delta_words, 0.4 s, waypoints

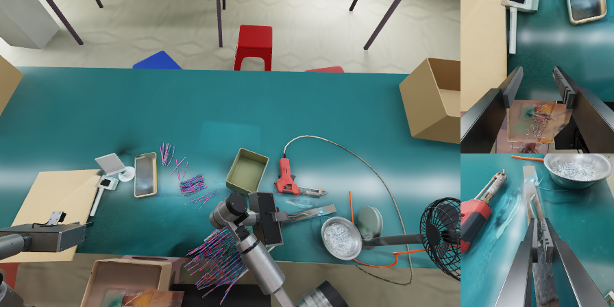R 208 724 95, 78 61 8, 10 1 -99, 6. L -459 637 65, 0 95 30, 100 1 -2, 37. Camera 767, -1 90 43, 100 1 0

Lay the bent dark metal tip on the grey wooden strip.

R down 6 tipaway 0 close 6 L tipaway 0 close 1
